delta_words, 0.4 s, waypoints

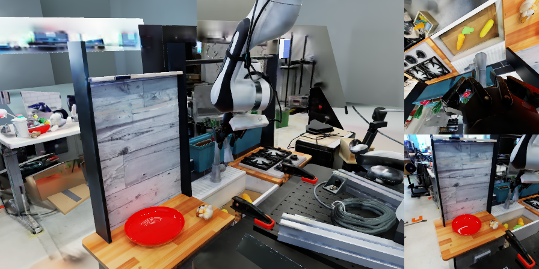R 92 347 961, -16 93 33, -90 1 -44, 48. Camera 635, 0 30 95, 100 0 0

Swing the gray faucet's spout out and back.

R right 2 up 4 near 1 tipaway 0 close 1
